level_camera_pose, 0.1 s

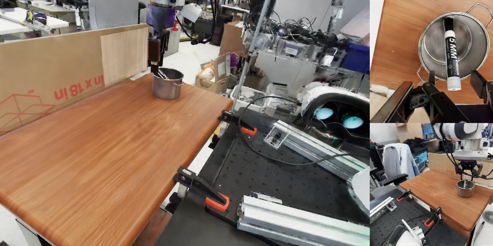R -50 232 628, 0 100 0, -14 0 -99, 53. Camera 315, 8 56 83, 99 -15 0
R487558407500600500486500401053

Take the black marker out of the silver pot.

R488558407500600500486500401049
